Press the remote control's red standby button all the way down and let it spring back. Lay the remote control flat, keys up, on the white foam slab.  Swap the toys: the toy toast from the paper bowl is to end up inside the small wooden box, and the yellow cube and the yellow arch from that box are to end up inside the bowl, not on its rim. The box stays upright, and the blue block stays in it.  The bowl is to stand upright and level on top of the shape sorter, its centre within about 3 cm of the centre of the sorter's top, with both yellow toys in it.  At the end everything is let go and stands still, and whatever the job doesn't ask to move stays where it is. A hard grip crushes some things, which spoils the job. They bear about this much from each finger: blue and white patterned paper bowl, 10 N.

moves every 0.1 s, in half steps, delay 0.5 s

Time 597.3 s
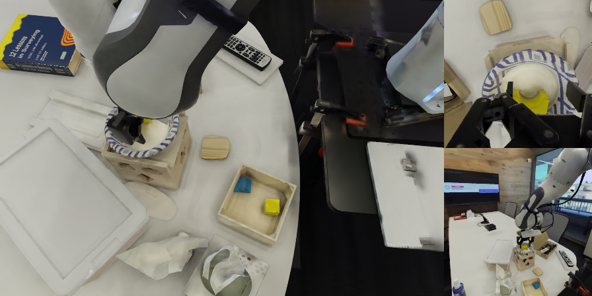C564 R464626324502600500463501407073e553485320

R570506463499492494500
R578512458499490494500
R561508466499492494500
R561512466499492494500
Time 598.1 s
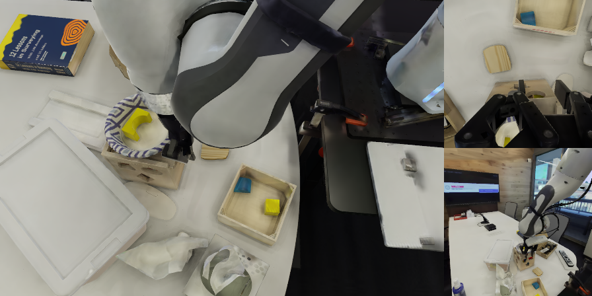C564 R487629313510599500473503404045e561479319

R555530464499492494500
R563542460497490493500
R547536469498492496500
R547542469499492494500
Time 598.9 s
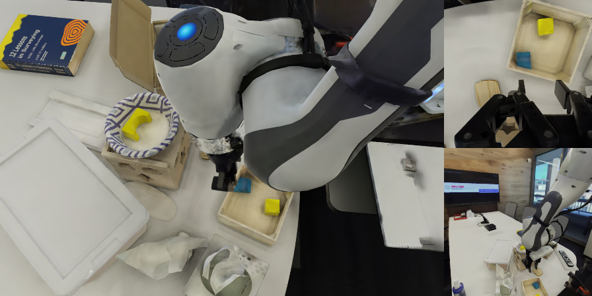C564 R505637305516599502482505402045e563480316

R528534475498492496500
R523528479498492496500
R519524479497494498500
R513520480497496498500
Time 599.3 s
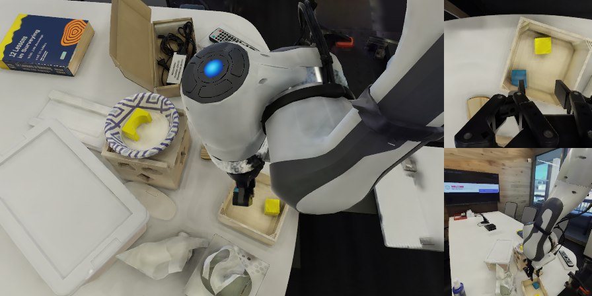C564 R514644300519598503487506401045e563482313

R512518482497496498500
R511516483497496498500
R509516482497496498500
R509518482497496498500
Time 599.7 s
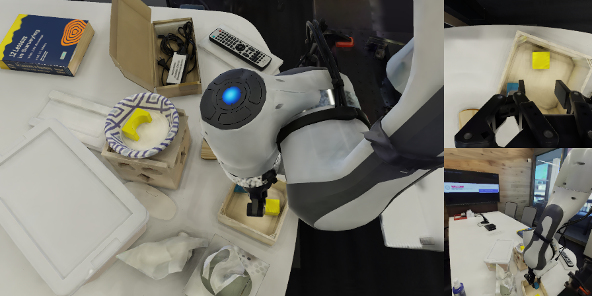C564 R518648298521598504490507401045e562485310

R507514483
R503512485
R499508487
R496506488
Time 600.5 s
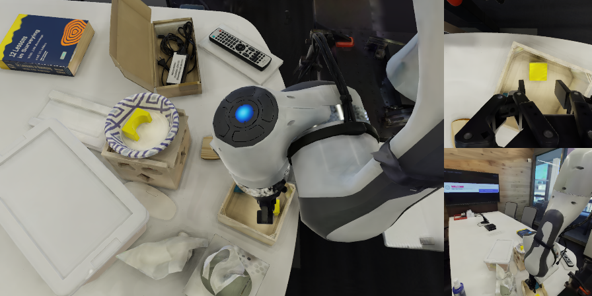C564 R522651296522597505493507401045e562486308

R493504496
R496502499
hold
hold
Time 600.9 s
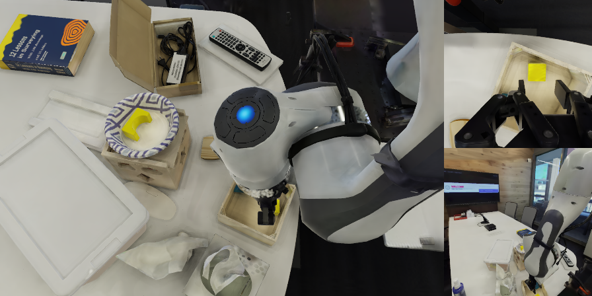C564 R522651295522597505493506400045e561487308

hold
hold
hold
hold
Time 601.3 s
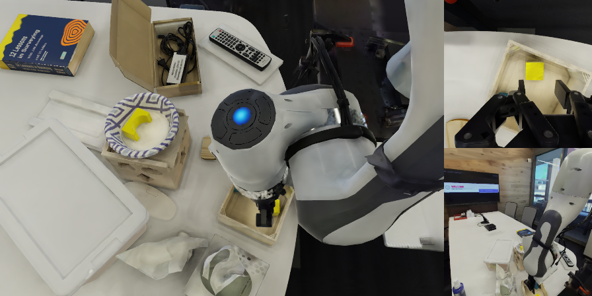C564 R521652295522597504493505400045e560487308

hold
R504516501
R507534500501504503500
R509546501
R508552503
R505552503
R502550504
R501548503
R502546501
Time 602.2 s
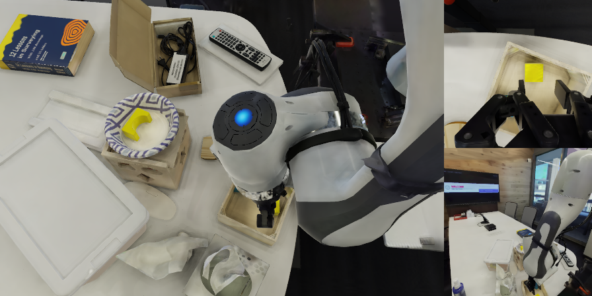C564 R523655294522598503492505400045e559489308

R499534502
R496522499
R494510498
R494504498
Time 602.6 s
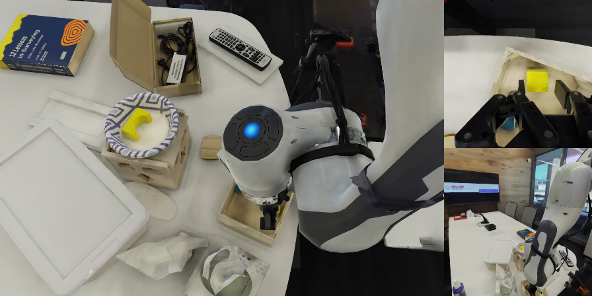C564 R525662295522598503491505401045e556494306

R496502499
R496502499
R497502501499500502460
R499502502500500500460
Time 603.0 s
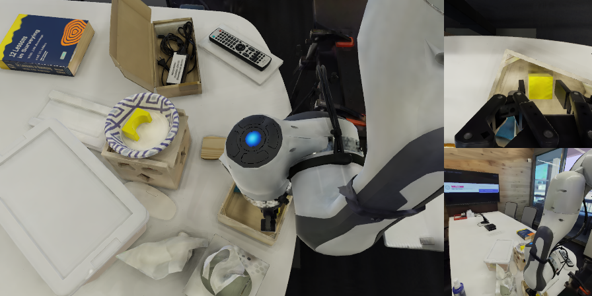C564 R525666295522598504491506401045e554497305

R499502502500500500460
R499500502500500500469
R499500502500500500469
R499500502500500500469
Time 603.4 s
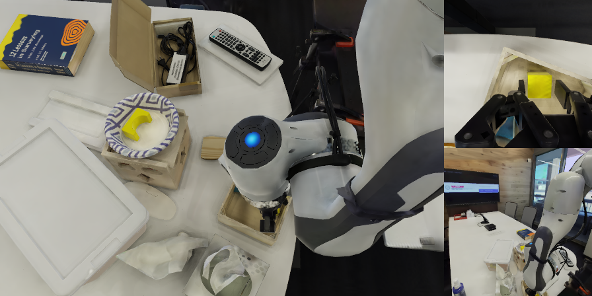C564 R525666295521598503491505401043e553497305

R499500502
R499500502
R500500500
R500500500
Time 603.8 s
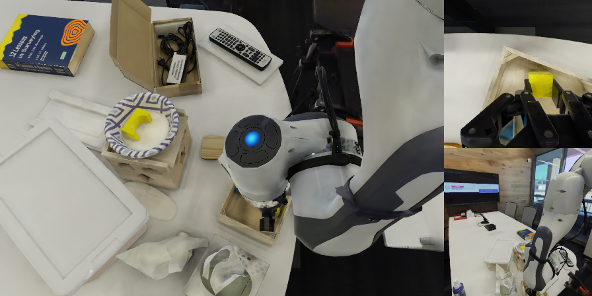C564 R525666295521598503491505401030e553497305

R497482501
R493462500
R487442501
R483424501
R481410507
R481404514
R461396530
R442390544
R427386552502504497490
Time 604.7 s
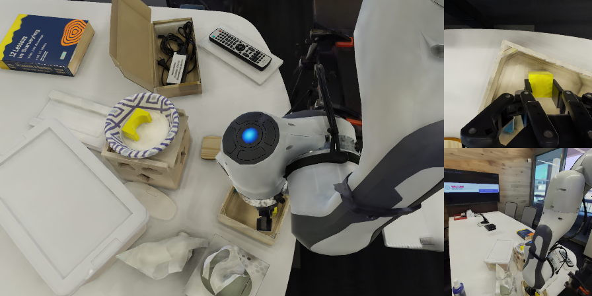C564 R521663295520598502491504400030e554495306

R416386555
R411386551499504494490
R409388550499502494490
R406392551499502494490
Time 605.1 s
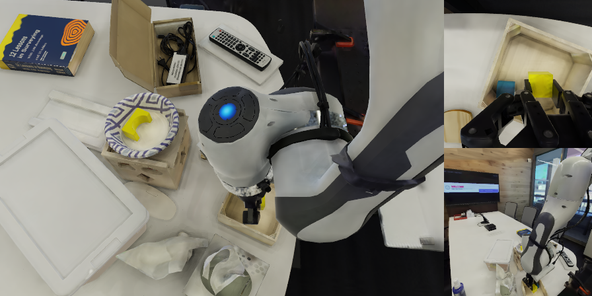C564 R512652298519598502493503400030e557488311

R404396551
R438424536500500493490
R471452519502498494490
R499476504502498494490
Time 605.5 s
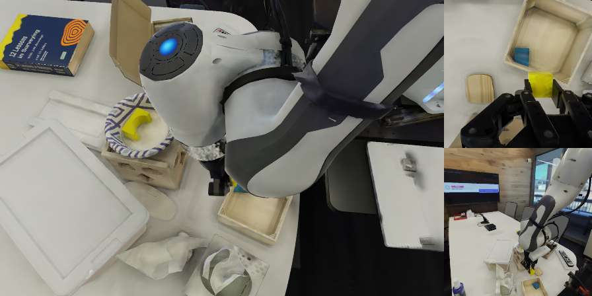C564 R498639305518598501492502400030e558483317

R513486499504496493490
R516488498504496493490
R516488498503496495490
R511488498
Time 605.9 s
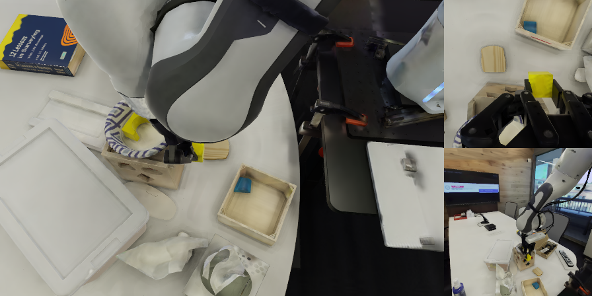C564 R483626313518598498490500401030e557480324

R508488496
R506490499
R502492501
R501494503
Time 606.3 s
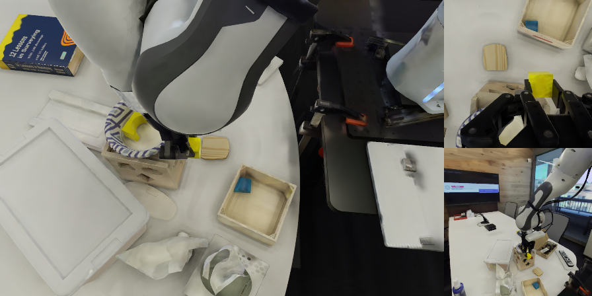C564 R483626313520598499491501400030e557480324

R502498504
hold
hold
R504502501
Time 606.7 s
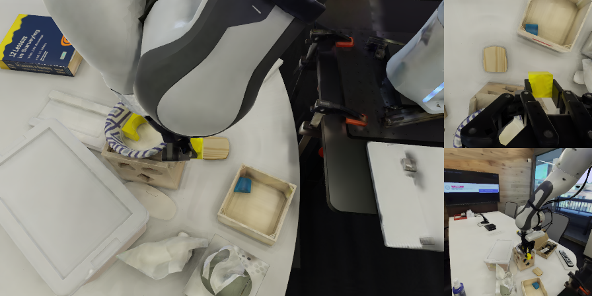C564 R484624312521598500493501400030e557479324

R504502501
hold
hold
hold
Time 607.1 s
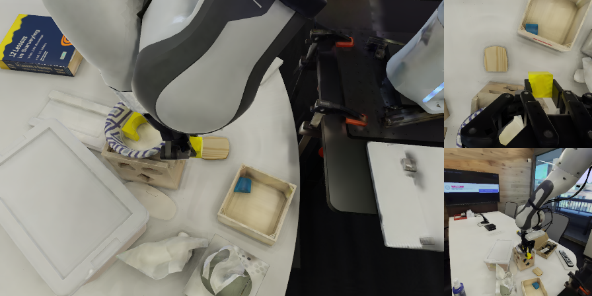C564 R484624313521598500492502400030e558479324

hold
hold
R477492509
R456486519
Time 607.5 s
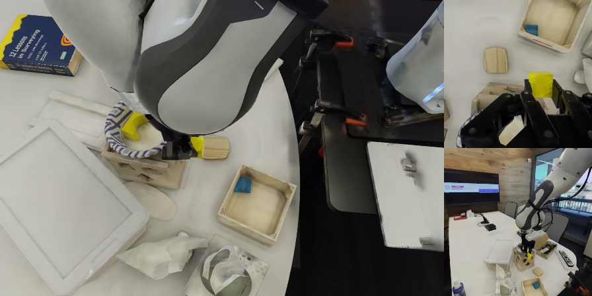C564 R484624313521598500492502400030e558479324

R430484530
R412484535
R408490538
R404508540498498496490
R403526539498496496490
R408536535498494496490
R422552523496494495490
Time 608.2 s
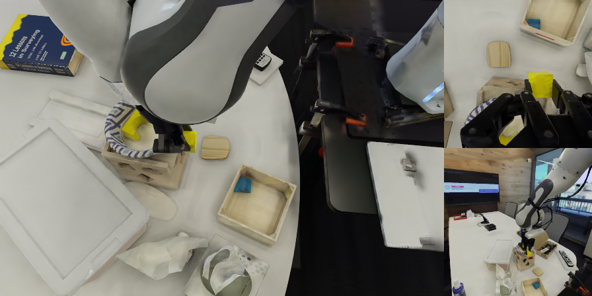C564 R478621316519598500490502401030e556479325

R440560511496494495490
R454564501493494496490
R467554492493494496490
R474550488491494496490
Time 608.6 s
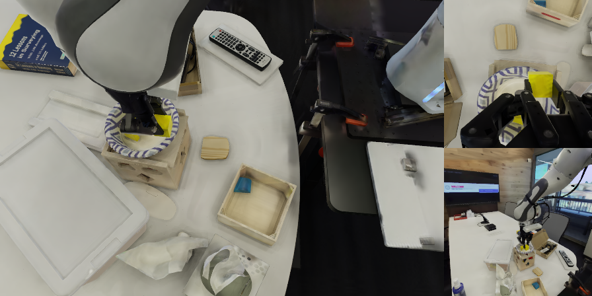C564 R468618322519598500488502401030e552482327

R479544484491496496490
R484542485491496496490
R484542487492496497490
R484542487491496499490
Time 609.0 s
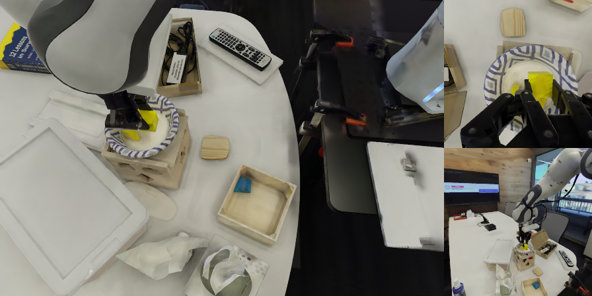C564 R461624327519598502489504401030e546489326

R484542487491496499490
R483542486491496499490
R482536488490496501490
R482532488490496501490
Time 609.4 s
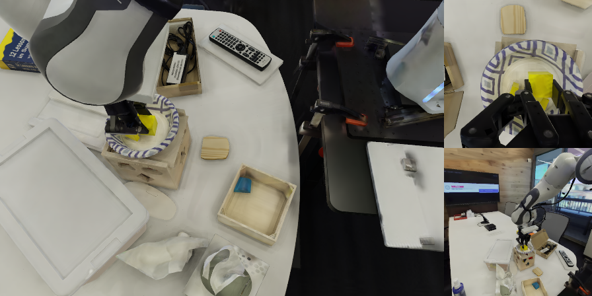C564 R460628326520598502490504401030e543491326

R482528488492496502490
R480524487492496502490
R480524487492496502514
R482524488492496502513
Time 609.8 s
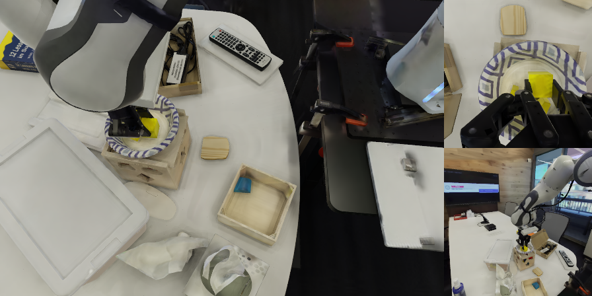C564 R460630326521598502490504401030e543493325

R484524492493498500513
R488518497494498501506
R492510497
R497502498
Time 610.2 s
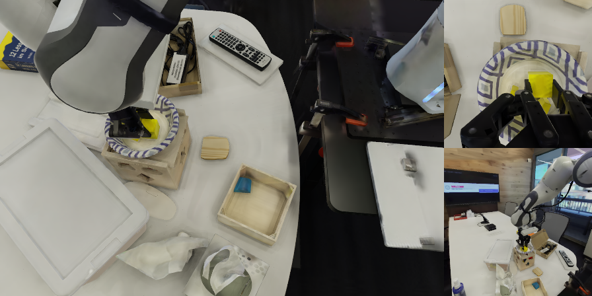C564 R460630326521598501490504401030e542494325

R501496498
R504494498
R504496498
R506496499
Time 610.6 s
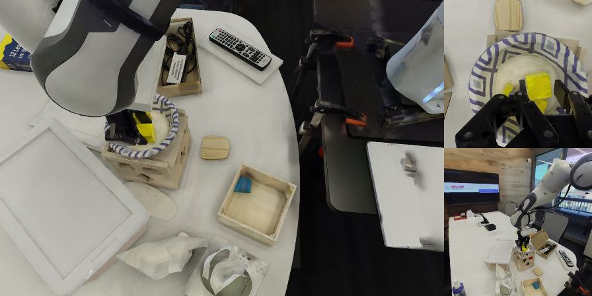C564 R458634325521598498491500400043e540496326

R504496501
R504496501
R504496501
R504496501
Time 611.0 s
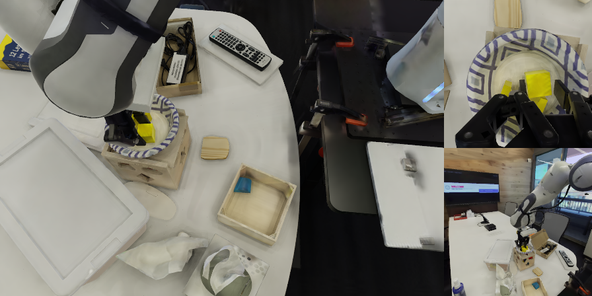C564 R457634325520598498492500400043e539496326

R504496501
R504496501
R504496501
R506498502
R506498502
R504500501
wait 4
R494478501
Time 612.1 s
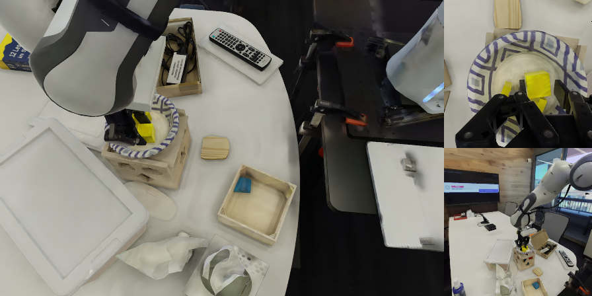C564 R458633325521598498492499400043e540496326

R490456501
R509436508502500501535
R532422517503500502535
R569436526504500501531
R593454530503502502521
R602470534504502505512
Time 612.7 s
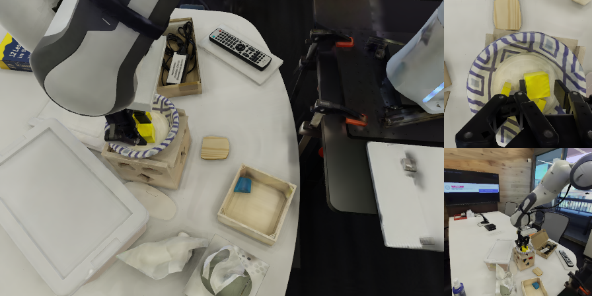C564 R457632324520598497492499400043e541494327

R604494535506500506500
R604508535506500506500
R596514532504500508500
R579534529504498508500
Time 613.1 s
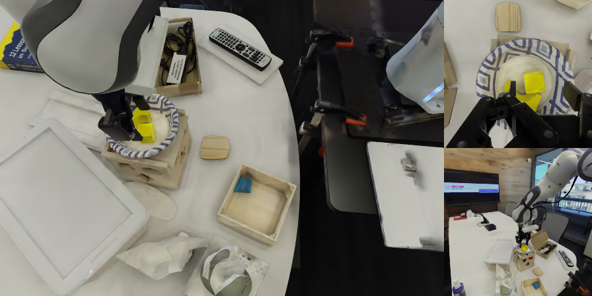C564 R461624325518598497492498400071e545488328

R563552525503498509500
R550564519503498509500
R536578512501498510500
R524588511501498510500
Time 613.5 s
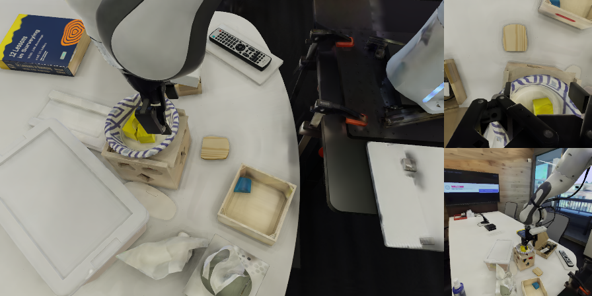C564 R475624329515599497491499400078e553480330

R514596512500498507500
R507602514500500507500
R501602513500500507500
R498596511500500507500
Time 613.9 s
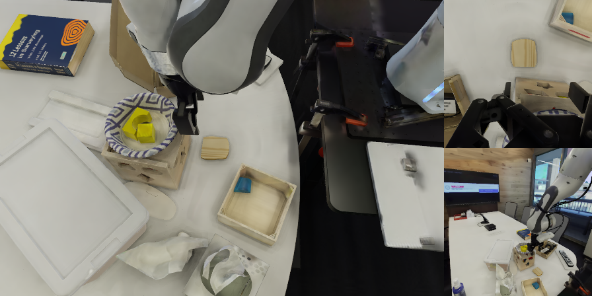C564 R487633332510600499491500400078e555479330

R493580507
R489570505
R483560501
R481552500498500503500
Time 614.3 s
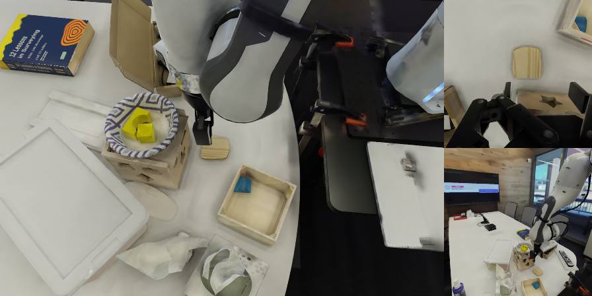C564 R491644333505600500491500400078e550483329

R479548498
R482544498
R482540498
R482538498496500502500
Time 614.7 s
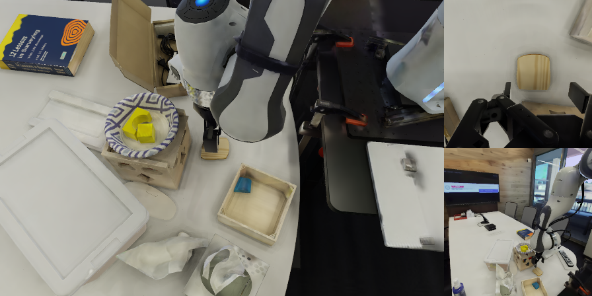C564 R494654335503600501491502400078e543490329

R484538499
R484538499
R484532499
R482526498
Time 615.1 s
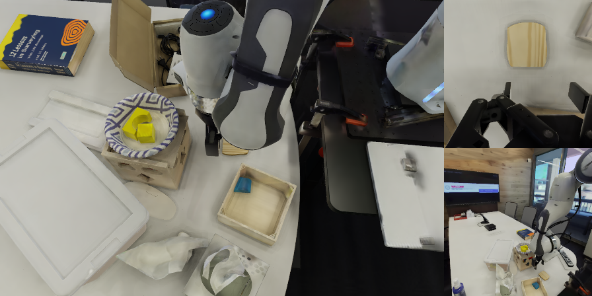C564 R494659335502600502491502400078e540494330

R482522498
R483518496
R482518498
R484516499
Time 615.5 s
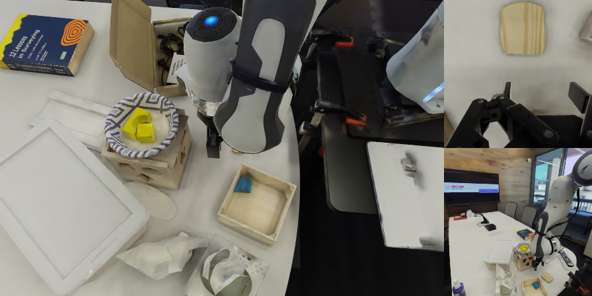C564 R494661335501600501492501400078e538495331

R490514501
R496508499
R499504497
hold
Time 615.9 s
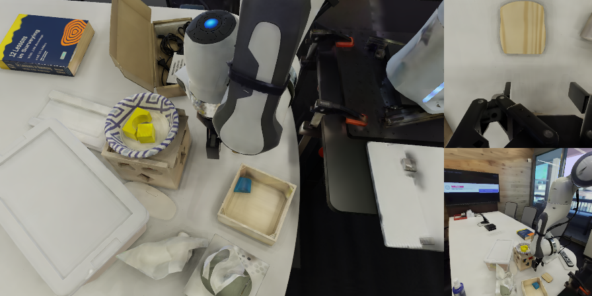C564 R494662335501600501492501400078e537497331

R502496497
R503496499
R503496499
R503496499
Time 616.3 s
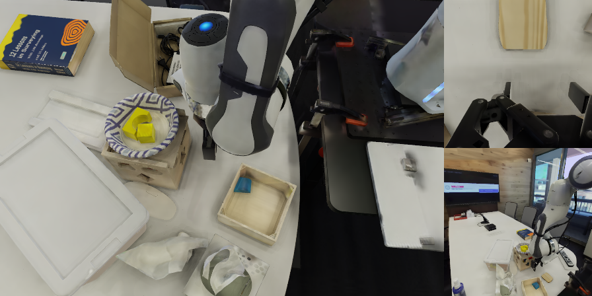C564 R492665335501600500491500400078e535499332

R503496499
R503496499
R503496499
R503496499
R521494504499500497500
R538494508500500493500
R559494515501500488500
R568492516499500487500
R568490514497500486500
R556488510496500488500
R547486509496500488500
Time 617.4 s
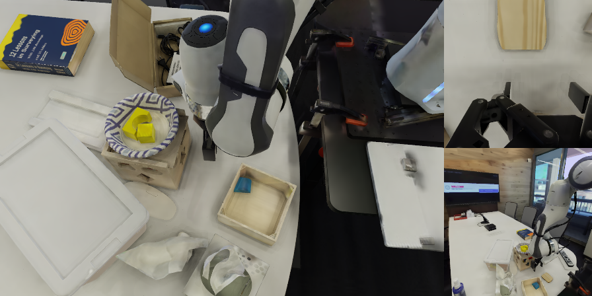C564 R492665335501600500491500400078e535499332

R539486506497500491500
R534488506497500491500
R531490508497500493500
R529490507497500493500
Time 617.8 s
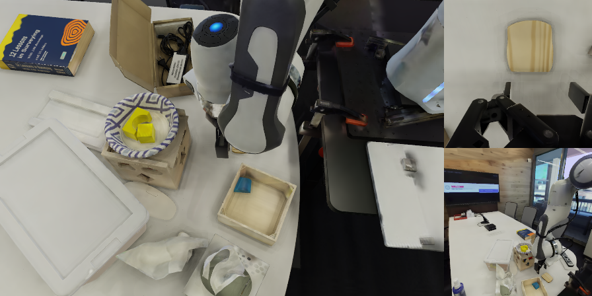C564 R501665337506600501491501400078e536498332

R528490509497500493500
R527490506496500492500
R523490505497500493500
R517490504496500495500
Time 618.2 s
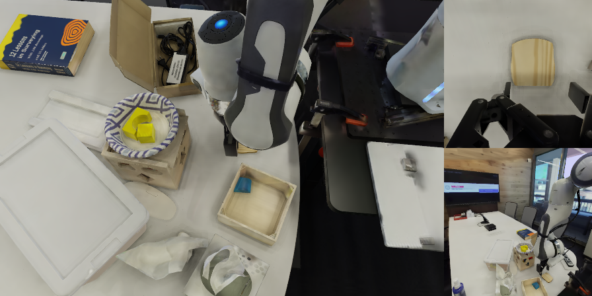C564 R506665338511599500491501400078e537496333

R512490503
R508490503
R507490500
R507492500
